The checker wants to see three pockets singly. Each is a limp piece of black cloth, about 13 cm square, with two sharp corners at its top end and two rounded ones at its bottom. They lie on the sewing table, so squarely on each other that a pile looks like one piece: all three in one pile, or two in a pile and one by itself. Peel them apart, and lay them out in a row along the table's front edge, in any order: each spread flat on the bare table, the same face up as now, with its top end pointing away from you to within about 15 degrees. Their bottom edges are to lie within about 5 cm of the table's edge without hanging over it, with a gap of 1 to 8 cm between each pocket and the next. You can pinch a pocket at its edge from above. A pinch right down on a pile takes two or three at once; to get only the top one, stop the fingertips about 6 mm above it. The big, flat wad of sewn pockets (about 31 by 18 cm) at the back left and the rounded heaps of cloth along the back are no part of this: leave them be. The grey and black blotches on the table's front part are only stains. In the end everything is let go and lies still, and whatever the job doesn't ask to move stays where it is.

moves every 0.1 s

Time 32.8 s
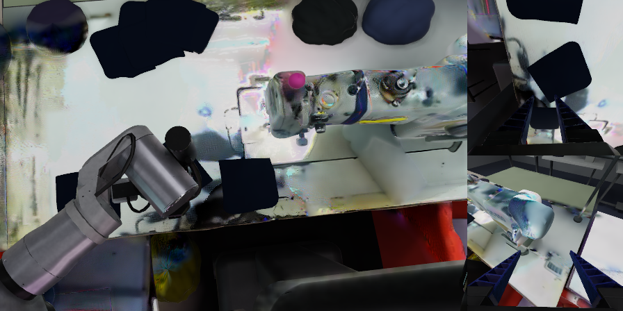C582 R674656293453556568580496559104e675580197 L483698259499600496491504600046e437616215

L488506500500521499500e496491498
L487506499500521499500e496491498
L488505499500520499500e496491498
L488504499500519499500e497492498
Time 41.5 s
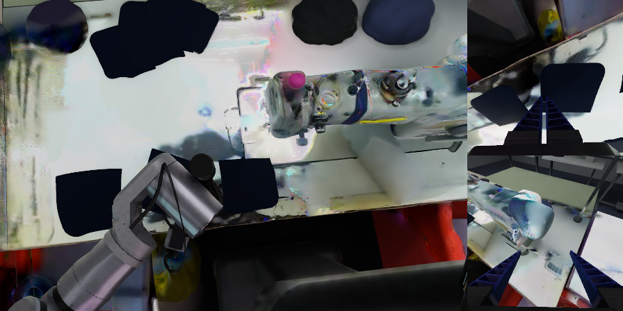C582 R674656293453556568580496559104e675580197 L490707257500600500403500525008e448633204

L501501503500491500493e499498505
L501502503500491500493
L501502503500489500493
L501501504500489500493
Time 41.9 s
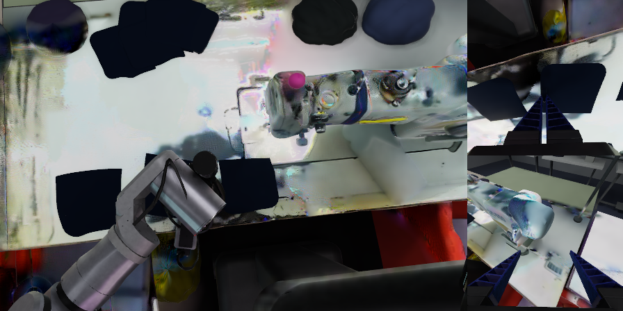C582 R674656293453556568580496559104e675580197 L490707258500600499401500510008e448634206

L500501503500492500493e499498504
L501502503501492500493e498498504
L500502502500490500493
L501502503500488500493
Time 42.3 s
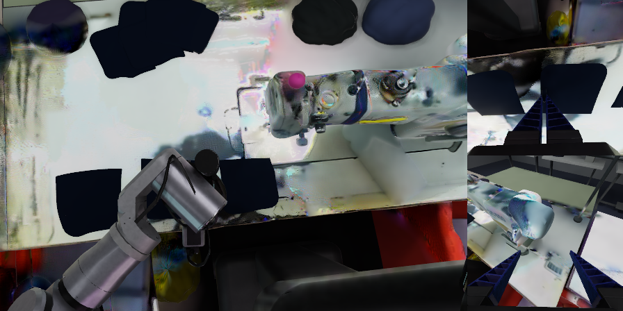C582 R674656293453556568580496559104e675580197 L490708259500600500400500495008e449635207

L500501502500492500493
hold
hold
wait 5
L500500500500500500540
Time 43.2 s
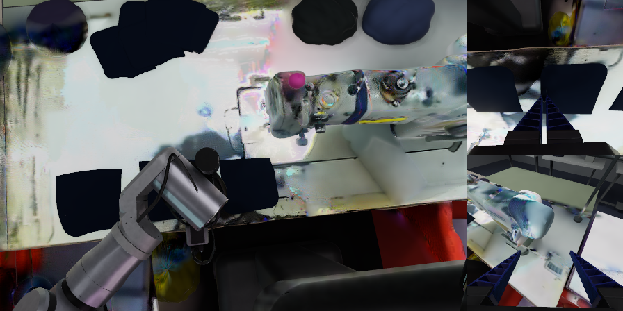C582 R674656293453556568580496559104e675580197 L490708260500600500400500491008e450636206

L500500500500500500539
L500499500500500500529
L500498500500500500509
L489479500500500500540
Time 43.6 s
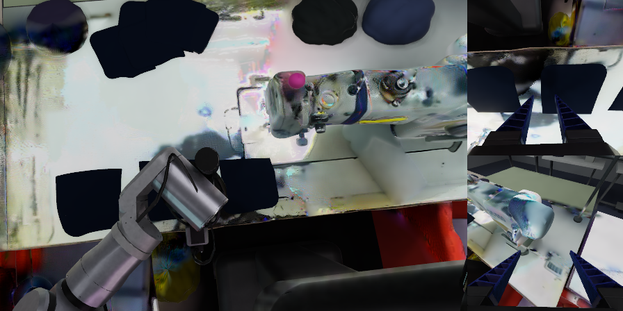C582 R674656293453556568580496559104e675580197 L490708260500600500400500491046e450636206

L477461499500500500540
L470454501502500501540
L471454499501500501524
L471454499501500501511
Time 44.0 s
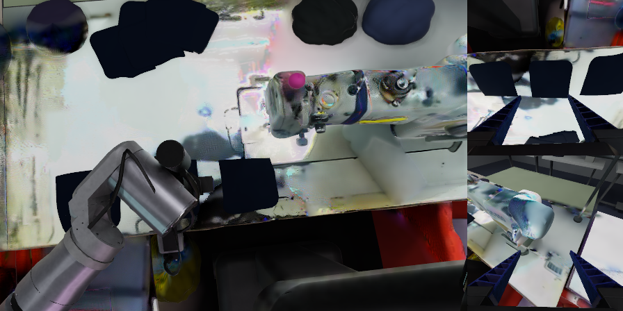C582 R674656293453556568580496559104e675580197 L479688258501600499400500490102e440623204

L471454501e475450494
L483473501e483463497
L493492502
hold
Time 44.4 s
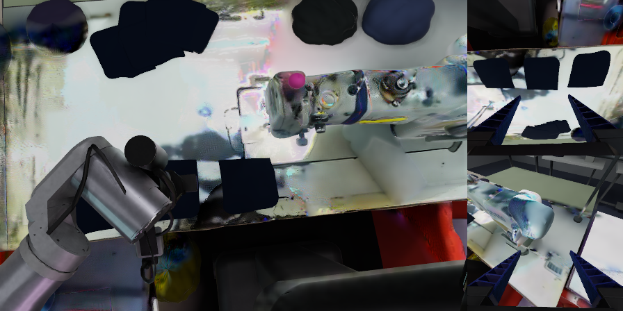C582 R674656293453556568580496559104e675580197 L473679258500600500401500490103e435612203

hold
hold
hold
hold
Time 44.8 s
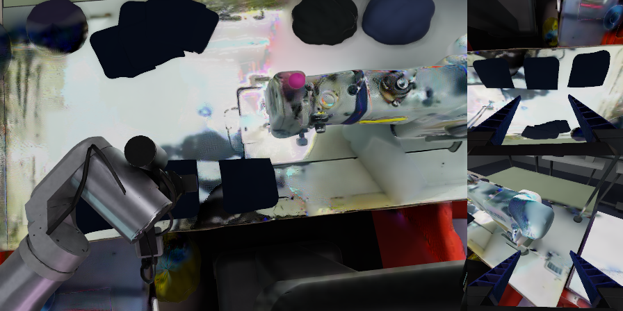C582 R674656293453556568580496559104e675580197 L473679258500600500400500490103e435612203

hold
hold
hold
hold
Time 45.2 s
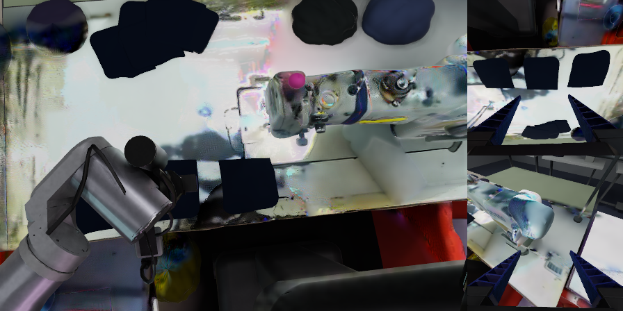C582 R674656293453556568580496559104e675580197 L473679258500600500400500490103e435612203

hold
hold
hold
hold
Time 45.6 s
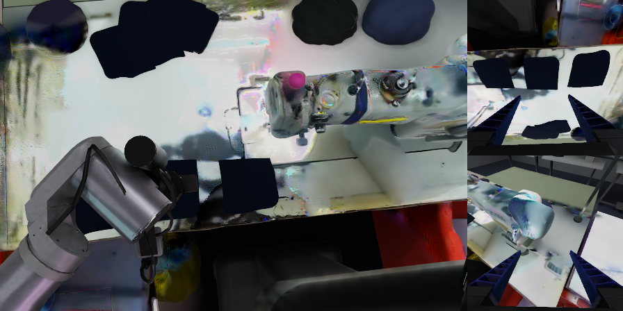C582 R674656293453556568580496559104e675580197 L473679258500600500400500490103e435612203

done
